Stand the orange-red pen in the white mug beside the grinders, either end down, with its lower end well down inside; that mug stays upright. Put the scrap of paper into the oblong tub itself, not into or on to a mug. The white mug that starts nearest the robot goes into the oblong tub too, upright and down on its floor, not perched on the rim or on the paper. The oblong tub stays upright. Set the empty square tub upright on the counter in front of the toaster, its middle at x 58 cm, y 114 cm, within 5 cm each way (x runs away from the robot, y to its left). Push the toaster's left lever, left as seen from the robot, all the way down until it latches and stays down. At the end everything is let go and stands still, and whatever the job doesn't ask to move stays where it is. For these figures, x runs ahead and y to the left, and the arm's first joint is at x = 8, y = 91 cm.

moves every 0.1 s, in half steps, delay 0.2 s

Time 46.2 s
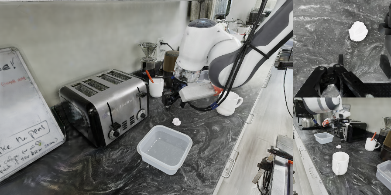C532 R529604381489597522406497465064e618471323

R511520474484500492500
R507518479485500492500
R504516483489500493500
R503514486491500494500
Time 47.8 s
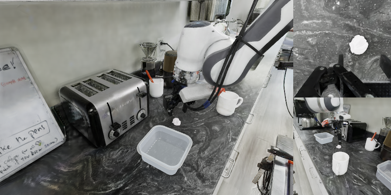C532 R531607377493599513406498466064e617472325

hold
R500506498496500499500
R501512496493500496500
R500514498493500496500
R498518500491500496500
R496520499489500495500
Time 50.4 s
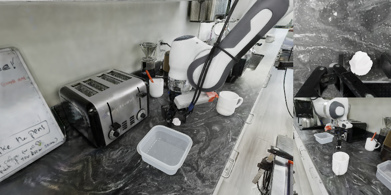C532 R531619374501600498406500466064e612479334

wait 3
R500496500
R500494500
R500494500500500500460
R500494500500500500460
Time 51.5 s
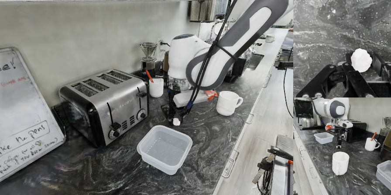C532 R530618375500600498406499466034e612479334

R505502495500500500465
R505502495500500500465
R505502495
R505502495
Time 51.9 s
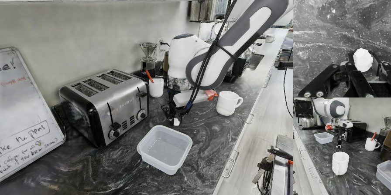C532 R530618375500600498406499466034e612478333

R505502495
R505502495
R510478492503500503490
R513454491507500506490
R517426496510500509490
R523404508514502512490
R537402532516504510490
R549412551518506509490
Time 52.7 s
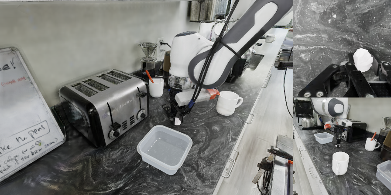C532 R532611374498600500406498466034e616475329

R560432567517506504490
R561450575516508502490
R560464583516508502490
R559470587516508500490
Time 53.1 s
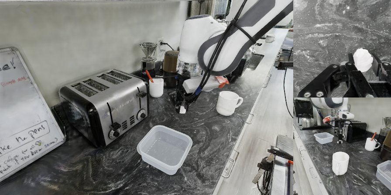C532 R538603381497600505405498469034e621471324

R558472591516506500490
R555470592517506498490
R555470592519506499490
R555468594519506499490
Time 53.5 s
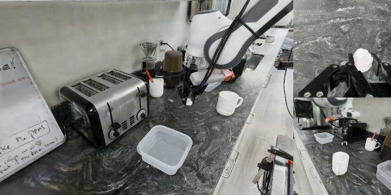C532 R547601392498600509403500474034e624469324

R552468596519506499490
R552468598519506499490
R549470599519506499490
R549470601519506499490
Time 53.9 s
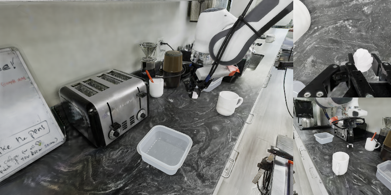C532 R556599403500599514403503478034e626469325

R549472601519508499490
R546474602519508499490
R546478602519508499490
R544480604519508499490
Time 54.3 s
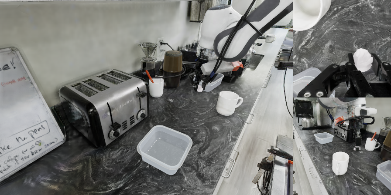C532 R565597415502598520402506482034e628469326

R544486606519510499490
R541488607519510499490
R541490607517510498490
R543492610517510498490
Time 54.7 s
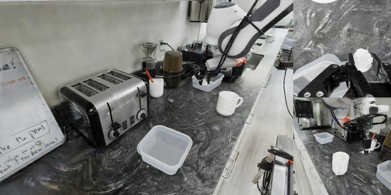C532 R575595428505596527401509487034e629470329

R543492610519510499490
R542492612519510499490
R543494610519510497490
R544494610519510497490
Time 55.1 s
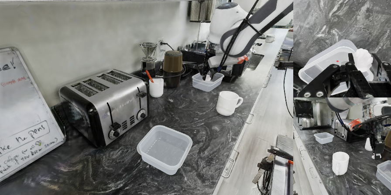C532 R582594438507595531401510492034e629472333

R544494612519510497490
R543496610519510499490
R528496587515508498490
R523496582515506498490
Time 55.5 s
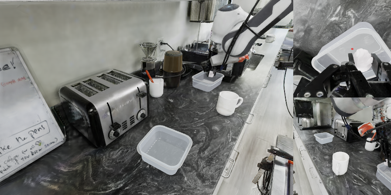C532 R590594450511593536401513497034e629474337

R518494575515506498490
R518494575515504500490
R516494568513504499490
R513494561513502499490
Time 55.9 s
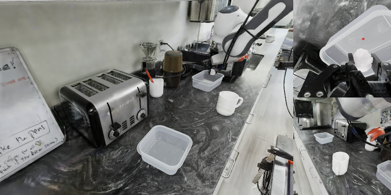C532 R595595458513591538401513501034e628477341

R511494556513502499490
R510492552513502499490
R508492549513502499490
R507492547511502499490
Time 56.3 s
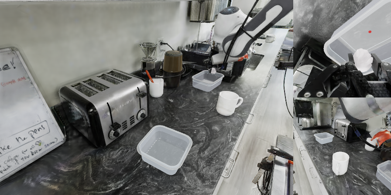C532 R597595462514591540401514503034e628478343

R507492547511502499490
R507492547511502499490
R504492542511500499490
R501492535511500499490
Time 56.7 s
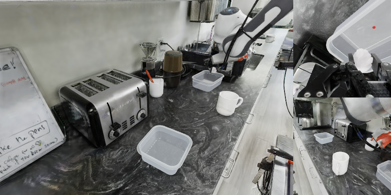C532 R599595465514590541401514504034e628479344

R498492532509500498490
R497492530509500498490
R497492530509500498490
R497492528509500498490
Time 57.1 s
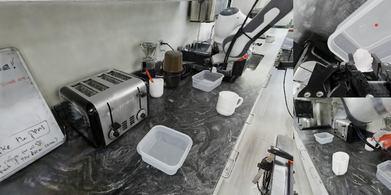C532 R599595465515590541401514505034e628480345

R498494524508500500490
R498496516
R498498508
hold
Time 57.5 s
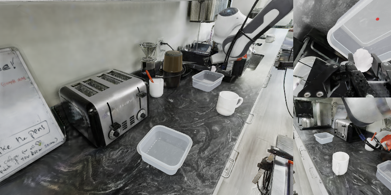C532 R599594469515588544401514505034e628480346

hold
R497498497
hold
hold
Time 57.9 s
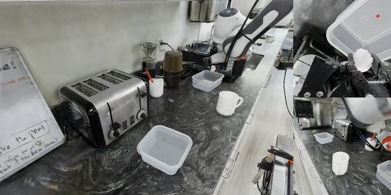C532 R599594469515588545401514505034e627481346

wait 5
R504524499493500494490
R506548501488500489490
R507566504485500484490
R504572507485498484490
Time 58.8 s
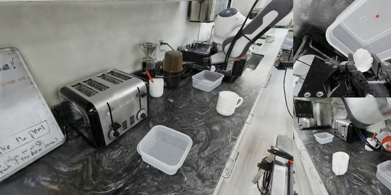C532 R599597469517589543401516505034e626482348

R503564511485498484490
R503554513489498487490
R503542511492498490490
R504532509494498492490
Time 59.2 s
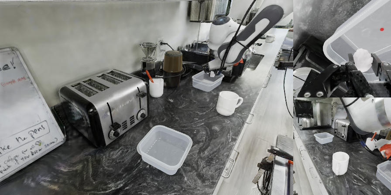C532 R600606469522590538402522504034e624486351

R504520507496498493490
R505518505495498495490
R505516503495498495490
R503520503495498495490
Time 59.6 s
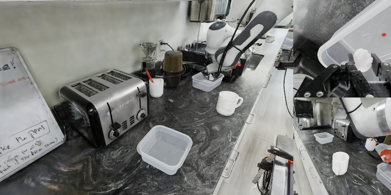C532 R600609469523590538403523504034e623489354

R503522503497498495490
R503520503497498495490
R503516503
R503510505
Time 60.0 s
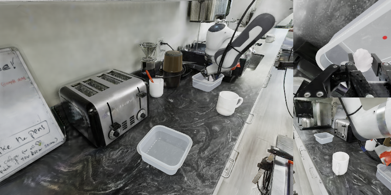C532 R600612469523590537403524504034e622490354

R503506505499500498514
R500504506499500498512
R501504504499500498512
R501504504499500498507
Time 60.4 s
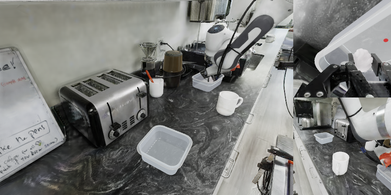C532 R600612469524590537403524504040e622491355

R501504502
hold
hold
hold
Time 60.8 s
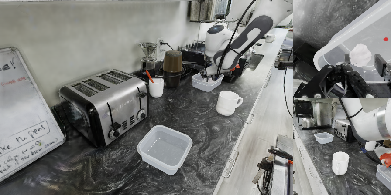C532 R600613470524590537403524504047e622491355

hold
hold
hold
hold
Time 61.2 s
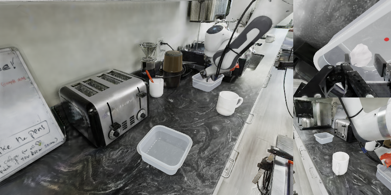C532 R600613470525590536403525504047e622491355

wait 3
R501478488
R503456480501500502500
R500428475506500508500
R500406469509500513500
R498400450510498517500
R494404435511496521500
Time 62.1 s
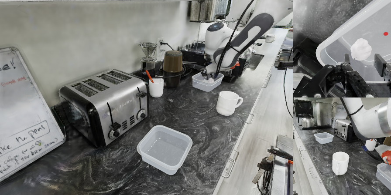C532 R600607471524589539403524504047e623488352

R491426411508492518500
R489444394502490515500
R488462384499488512500
R485470379498486510500
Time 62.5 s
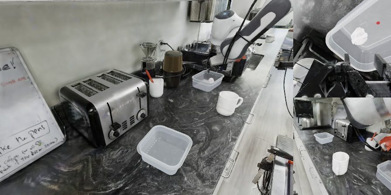C532 R598595464517589543402517503047e626479344

R484474376498484510500
R484474376496482507500
R483474378496482507495
R483472378496482507495
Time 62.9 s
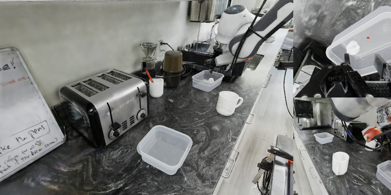C532 R596592451512590542401515496047e630473335

R483474380496482509495
R483474378496482509500
R483476378495482511500
R483476380495482511500
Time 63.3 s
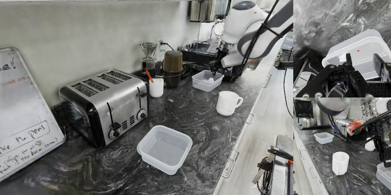C532 R594590437508591540402514488041e634468325

R483476380495482511500
R483476380496482509500
R482476382496482509500
R482478382495480511500
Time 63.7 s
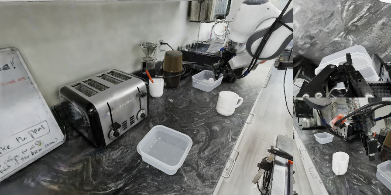C532 R591588421501593536403510478041e638464314

R484478383495480511500
R485480387495482511500
R493482414498486508500
R497482423498488508500
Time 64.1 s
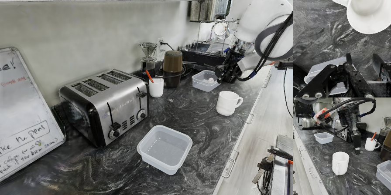C532 R587586406495595532405506468041e643462305

R499484430498490508500
R500486434498490508500
R502488443499492506500
R502488449499494506500
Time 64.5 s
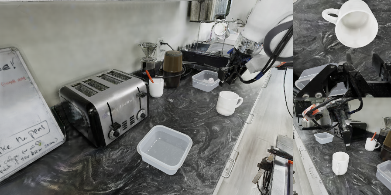C532 R586585399492595530407504463041e646462299

R503490455497494503500
R504490460497496503500
R503490462499496504500
R505490464499496504500
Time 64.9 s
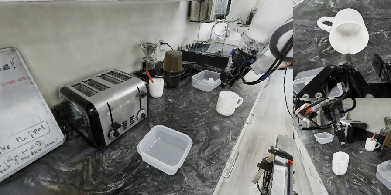C532 R585585393490595529408502460041e649462295

R505492464499496504500
R504490466
R505492472
R507492479
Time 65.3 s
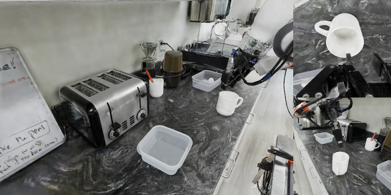C532 R584585391489595528409502458041e651462294

R508492484
R508492485
R507494487
R507494487
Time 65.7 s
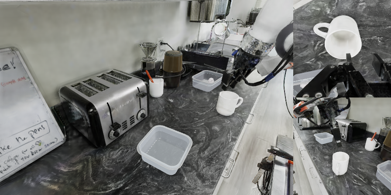C532 R584585390489595528409502458041e652462292

R505494489
R504494491
R503496495
hold
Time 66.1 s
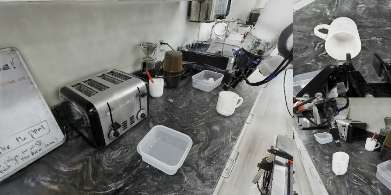C532 R585584388488595528409501458041e653462291

hold
hold
R497502503
R497502503
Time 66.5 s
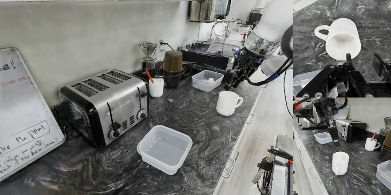C532 R585584388487595528409500458041e654462290

R497502503
R497502503
R497502503
R497502503
R497502503
R499502504
R499502504
R499502504
R497500503
R497500503
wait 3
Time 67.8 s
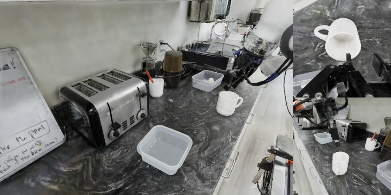C532 R585584388488595528409500458041e653462291

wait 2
R495518505
R489538512
R483558516
R480574522
R484572521
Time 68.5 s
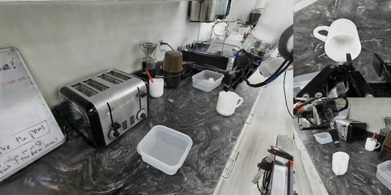C532 R584588388487595527409500458041e650462295

R489562520
R494548517
R497538514
R498532510
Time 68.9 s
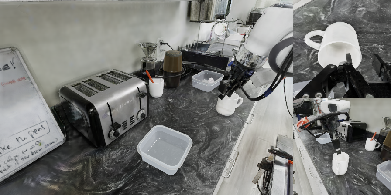C532 R583597390488596526409500458041e644462302

R498528508
R499520506
R497510505
R497504505
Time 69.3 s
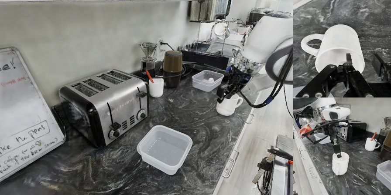C532 R583601390488596526409501458041e640462307

R497500505
R499498504503500503460
R499498504503500503460
R500500502501500502463
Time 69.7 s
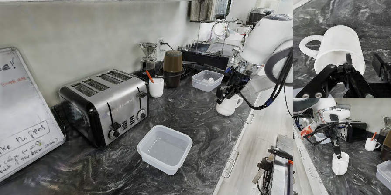C532 R582602391488596527409500458032e640463308

R500502500501500502472
R500502498500500502481
R501502496500500500491
R503502495500500500493
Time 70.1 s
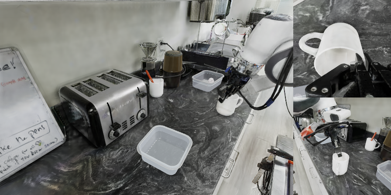C532 R582601392487595528409500458007e639463308

R503502495500500500493
R503502495500500500493
R503502495
R503502495
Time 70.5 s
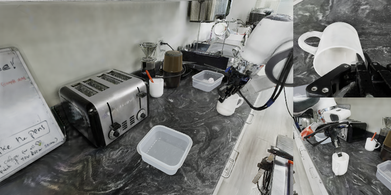C532 R582601392487595528409500458007e639463308

R503502495
R503502495
R503478495
R503452495
R502424500
R501398504
R496388526500496500493
R493390544500494502493
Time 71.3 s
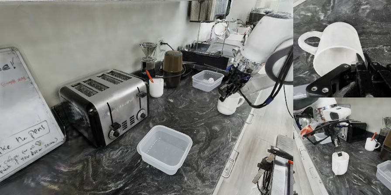C532 R583596392488595528409501459007e642462304

R492410564500492502493
R491432578498492501493
R486452587496492501493
R482466595496490501493
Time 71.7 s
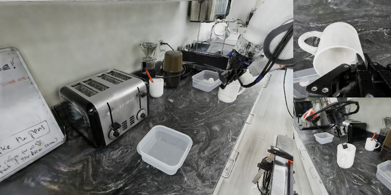C532 R583585401487595529409501458007e645462302

R477478599496490499493
R476484603496490499493
R474488603494490499493
R474488605494490499493
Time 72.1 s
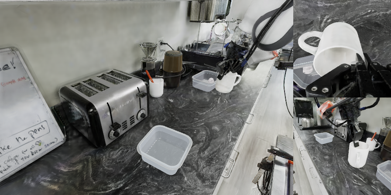C532 R583582413486595529410501455007e642463307

R473488607496490501493
R471488606496490501493
R473490607496488501493
R474490605496488499493
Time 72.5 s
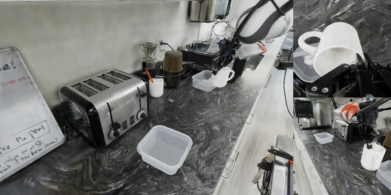C532 R582582429485595528412500453007e635465318

R478488581498490500493
R479488575498492501493
R481488565498492501493
R481486561498492501493
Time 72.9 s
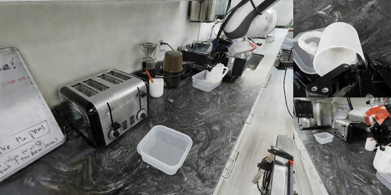C532 R581583439486595528413501451007e630468325

R481484553498492501493
R481482545497492503493
R480482538497494503493
R479482534497494503493
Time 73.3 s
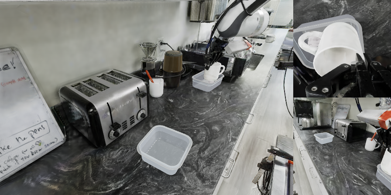C532 R581584446486595527414502449007e627471330

R480482530497494503493
R479482528497492503493
R479480526497492503493
R479480526497492503493
